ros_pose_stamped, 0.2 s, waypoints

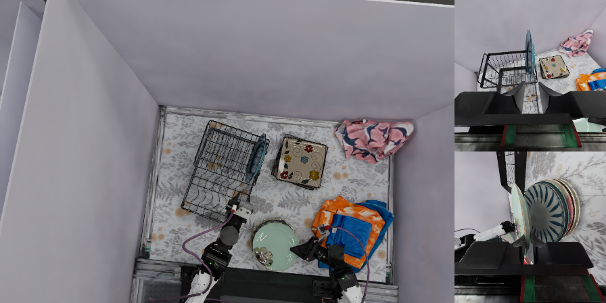R 184 -81 135, 33 80 -49, -1 -52 -85, 13. L 381 164 395, 91 -31 -27, -32 -95 0, 32. Camera 364 219 1533, 15 2 -99, 10 -100 0
right_pose: {position: {x: 0.1844, y: -0.0812, z: 0.1352}, orientation: {x: -0.860, y: 0.086, z: -0.146, w: 0.482}}
right_gripper: {position: 0.0129}
left_pose: {position: {x: 0.3806, y: 0.1638, z: 0.3946}, orientation: {x: 0.785, y: -0.128, z: 0.598, w: 0.097}}
left_gripper: {position: 0.0320}

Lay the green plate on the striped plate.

right_pose: {position: {x: 0.1881, y: -0.0793, z: 0.1371}, orientation: {x: -0.853, y: 0.081, z: -0.162, w: 0.488}}
right_gripper: {position: 0.0000}
left_pose: {position: {x: 0.4101, y: 0.1526, z: 0.3908}, orientation: {x: 0.785, y: -0.120, z: 0.587, w: 0.158}}
left_gripper: {position: 0.0307}
